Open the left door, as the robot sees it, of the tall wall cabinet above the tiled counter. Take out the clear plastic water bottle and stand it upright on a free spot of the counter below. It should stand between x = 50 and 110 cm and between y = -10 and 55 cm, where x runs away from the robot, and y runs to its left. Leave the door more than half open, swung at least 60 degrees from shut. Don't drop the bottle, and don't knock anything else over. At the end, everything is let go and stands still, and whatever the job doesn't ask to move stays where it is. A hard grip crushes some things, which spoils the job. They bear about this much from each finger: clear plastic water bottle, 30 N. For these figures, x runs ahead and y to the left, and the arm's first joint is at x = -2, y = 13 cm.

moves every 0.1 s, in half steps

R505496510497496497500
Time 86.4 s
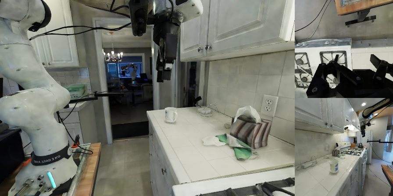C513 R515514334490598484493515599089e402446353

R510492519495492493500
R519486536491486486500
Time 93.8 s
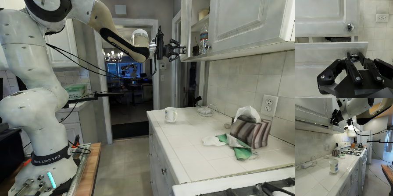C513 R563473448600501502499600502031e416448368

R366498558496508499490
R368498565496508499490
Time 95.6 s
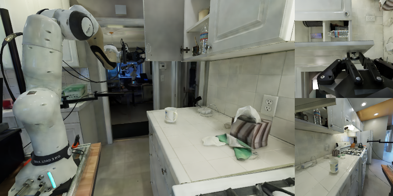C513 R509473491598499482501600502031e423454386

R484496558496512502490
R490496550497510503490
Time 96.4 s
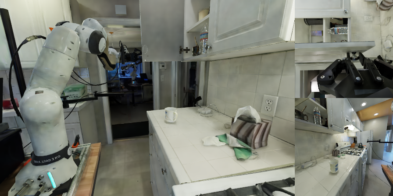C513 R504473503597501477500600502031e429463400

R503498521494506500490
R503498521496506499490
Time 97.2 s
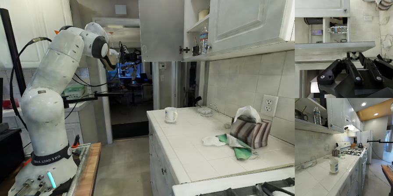C513 R503473506597501476499600502031e429466404

R508498499496504499490
R508498499496504499490
R508498499496504499490
R508498499496504499490
R508498499496504499490
R508498499496504499490
R508498499496504499490
R508498499496504499490
R510498498496504499519
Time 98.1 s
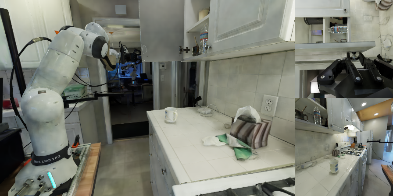C513 R503473506597501476499600502031e430466404

R510498498496504499519
R510498498496504499519
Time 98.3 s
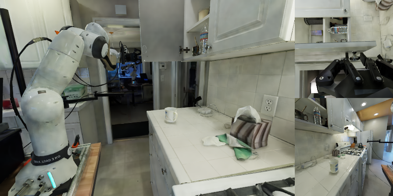C513 R504473506597501475499600503039e430466404

R504500501494504500511
R495500503493502499500
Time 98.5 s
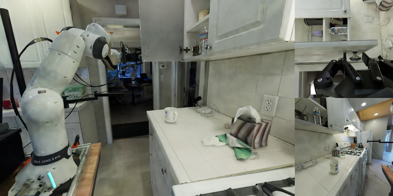C513 R506473506597501474500600502050e430467405

R488498505
R486498501
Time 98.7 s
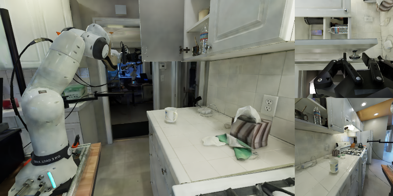C513 R505473507597500474500600500050e430467405

R489498498
R495498493
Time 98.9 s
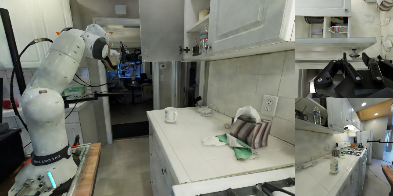C513 R504473507597500475500600500050e430467406

R499498492
R501498490
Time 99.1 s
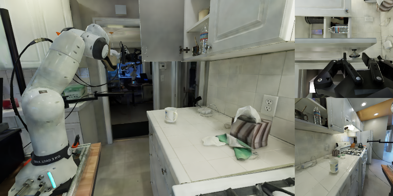C513 R504473507597500474500600500050e429467406

R501498493
R486498498
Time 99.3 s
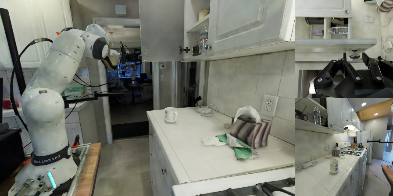C513 R504473506596500474500600500050e429467406

R472498505
R441500504497498500500
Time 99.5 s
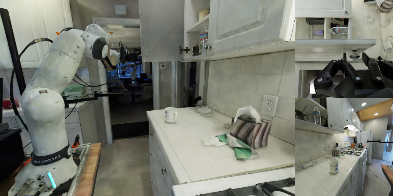C513 R503473507596500474500600499050e429467406

R416500501493498502500
R393502486485496505500
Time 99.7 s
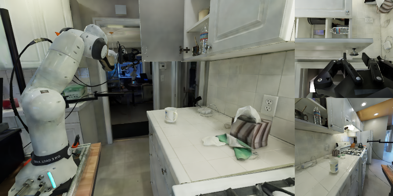C513 R497472508597499474500600498050e427467407

R378506469479494508500
R388498439468492509500
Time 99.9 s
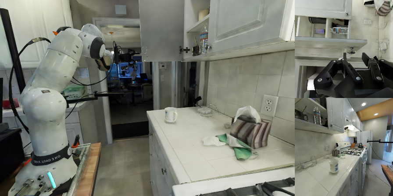C513 R488473507597501475498600493050e424465406

R404488415458490508500
R446478391451488507500
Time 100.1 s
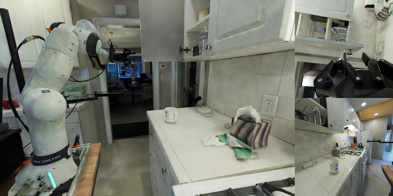C513 R481472503597502477494598483050e421461401

R484472376447486506500
R520472371445482505500
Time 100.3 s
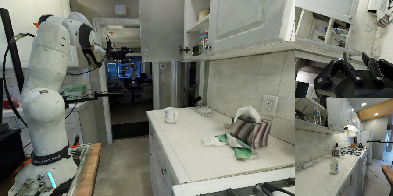C513 R479469496598502479492595471050e417455392

R540472367444482504500
R550476365442482502500
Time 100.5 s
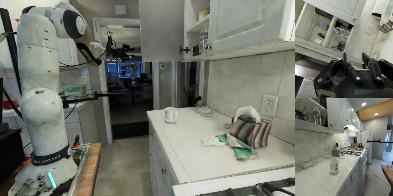C513 R483466489599501483492591458050e410450382

R552480365442484502500
R563484371442486502500
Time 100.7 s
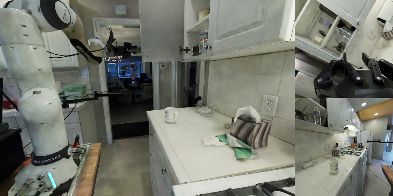C513 R488462481599500487493583445050e402448373

R570488381444488504500
R588494397444488506500
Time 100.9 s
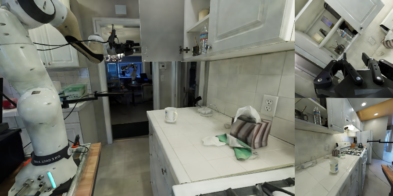C513 R494459474599498490495575434050e396447366

R602498411444488506500
R619502432445488508500
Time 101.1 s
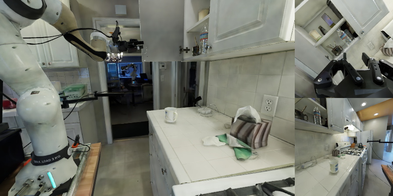C513 R499458469600499492495567426050e393447362

R633502449447488506500
R641504470449488503532
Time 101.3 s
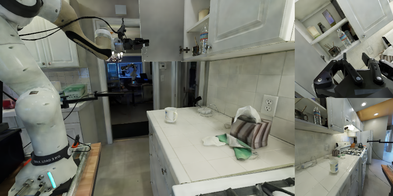C513 R512456463600499494496554416051e393447361

R649506485452488503532
R653506499456488504530
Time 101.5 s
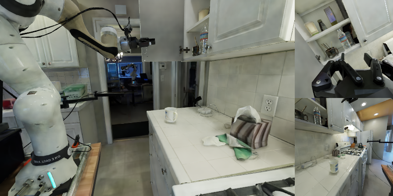C513 R522455460600498496497543410065e396447361

R658506511458488506521
R663504518461488505513
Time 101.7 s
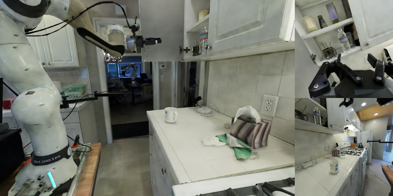C513 R530454459600498497498535406078e400446363

R666502521463486505500
R670500522466484505500
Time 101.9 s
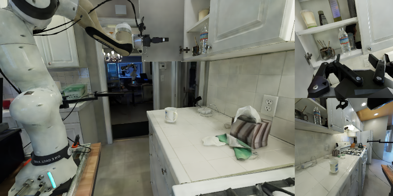C513 R542453459600498499500524403082e406447366

R670500522469484505500
R669498521473482503500
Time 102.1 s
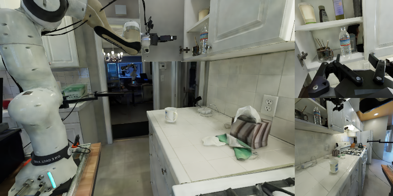C513 R556452459600498503503514401082e416448369

R667498522476482503500
R650500523482482503500
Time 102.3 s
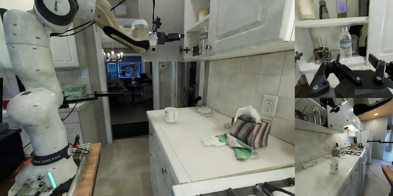C513 R568451458600499505505506400082e424450371

R635500523485482502500
R604502525490484502500
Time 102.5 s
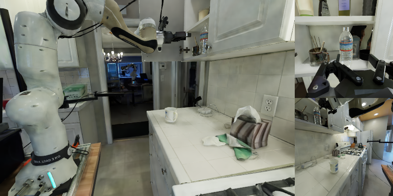C513 R577451458600499508508502400082e431452373

R581500523495484503500
R550502522499488502500
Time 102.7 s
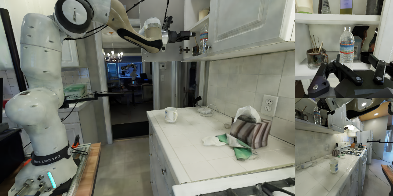C513 R582450459600499510510499400082e435455374

R528504519503490503500
R515506516503492503500
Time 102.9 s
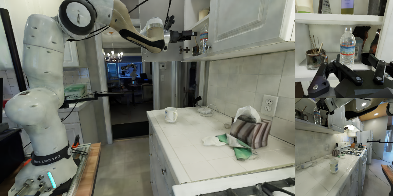C513 R584450460599499510510498401082e437456375

R508508515505492504500
R505508512505492504500
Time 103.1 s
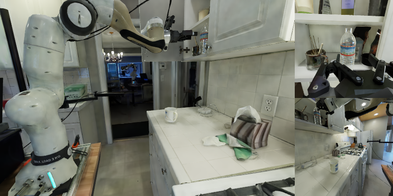C513 R585449460599499511511498401082e438456375

R504510511505492504500
R505512507505494504500
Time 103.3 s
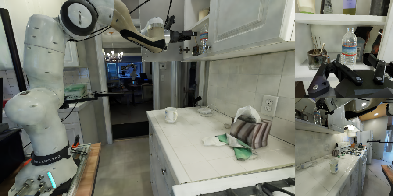C513 R585450461599499513513498401082e438456375

R505510504505496504500
R503506500
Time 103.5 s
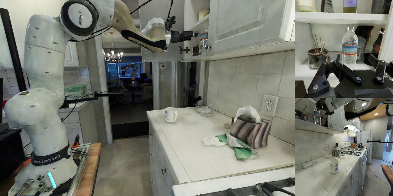C513 R585451461599500514514499401082e439456375

hold
hold
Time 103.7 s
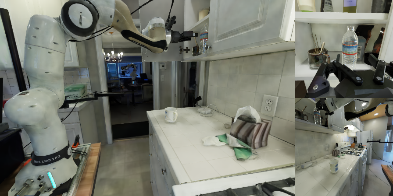C513 R585451461599500514514499401082e439456375

hold
hold
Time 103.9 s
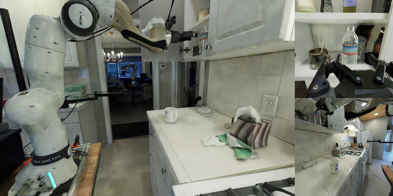C513 R585451461599500514514500401082e439456375

hold
hold
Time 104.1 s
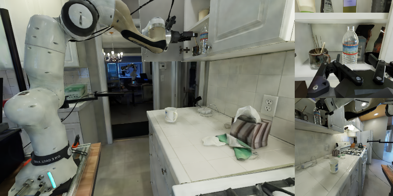C513 R585451461599501514514501401082e439457375

hold
R522500506
R543502511
R570502517
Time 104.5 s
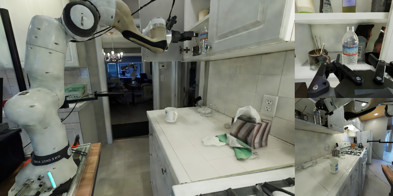C513 R587451461599501514514502401082e441458376

R589504523
R575502521
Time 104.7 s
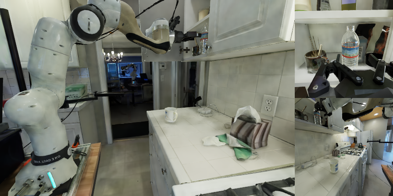C513 R593451462599501513513502401082e445461377

R574500522
R567496521494498498500
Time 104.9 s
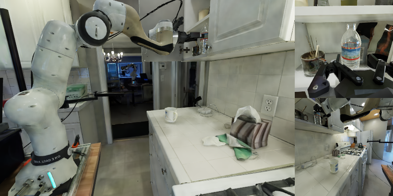C513 R598452462599502513513502401082e450464379

R561492522494498498500
R547492520495498496500
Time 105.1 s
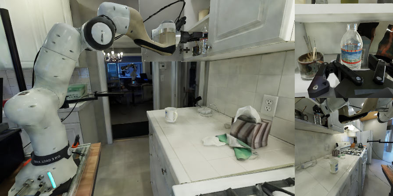C513 R602452463599502513513502401082e454468380

R541494520
R535496520
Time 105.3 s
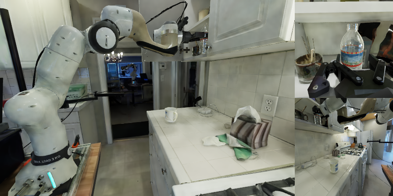C513 R604452463599501513513502401082e456470381

R531496519
R528496519
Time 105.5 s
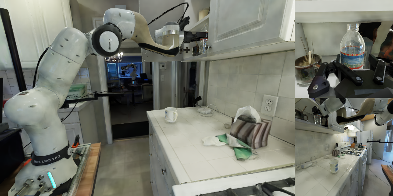C513 R606452463599501513513503401082e459473382

R518496519
R511496518494498498500
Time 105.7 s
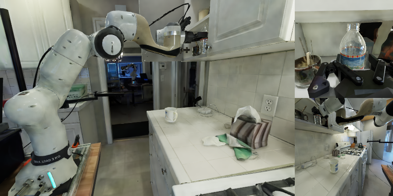C513 R608452463599501513513503401082e460475383

R504496517494498498500
R500496518494498498500
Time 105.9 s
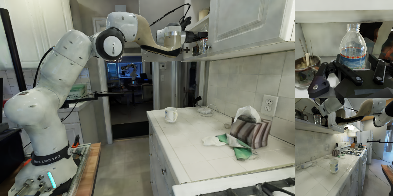C513 R609451463599500513513503401082e461475383

R498498517496498499482
R498498517494498500482
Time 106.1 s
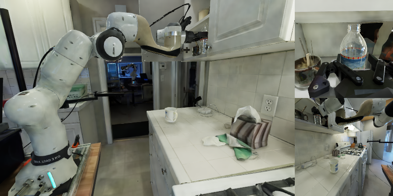C513 R609451464599500513513502401076e461476384

R498500514494498500484
R498502511496500499493
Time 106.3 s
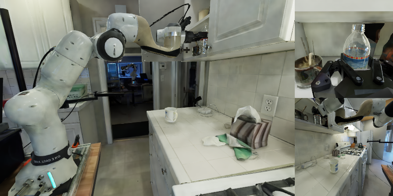C513 R608451465599501514514501401064e461476384

R499498504
R500492500
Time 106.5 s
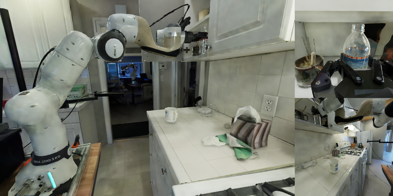C513 R608451466599501514514500401065e461477385

R501486496
R501482496
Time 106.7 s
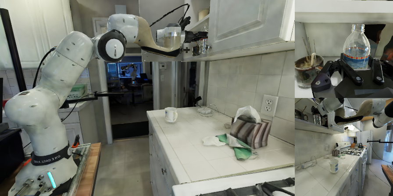C513 R608450466599500514514500401065e461477385

R501486496
R500492497
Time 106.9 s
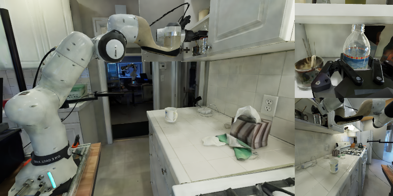C513 R608449466599500514514500401065e462477385

R500498497
hold
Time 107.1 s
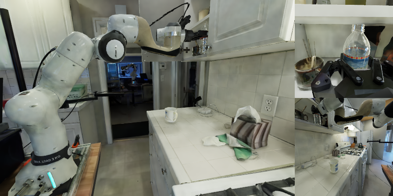C513 R608449466599500514514500401065e462478385

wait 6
R501498496
R501498496
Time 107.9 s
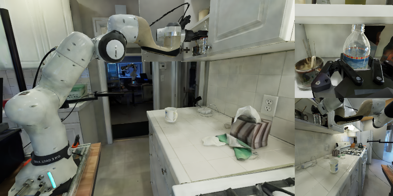C513 R608449466599500514514500401065e462478385

hold
hold
